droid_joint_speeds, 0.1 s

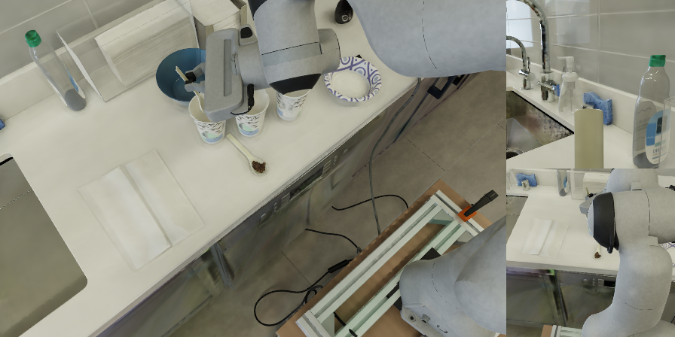R joints 0 9 10 -125 113 135 -92, 616 180 215, 59 76 -27, 79 -61 -1, 10. Camera 173 396 780, 34 -29 -89, -64 -77 1

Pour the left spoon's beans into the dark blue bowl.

[0.00, 0.15, -0.01, 0.01, 0.07, -0.05, -0.15, 0.92]
